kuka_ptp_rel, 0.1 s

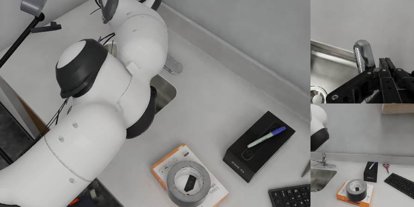R joints -6 70 56 -64 -23 125 105, 685 446 131, -8 55 -83, 96 26 7, 0. Camera 119 -275 897, 41 38 -83, 68 -73 0

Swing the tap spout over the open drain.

PTP_REL {A1 -2.64, A2 -1.82, A3 0.58, A4 -5.29, A5 -0.24, A6 2.33, A7 0.83}
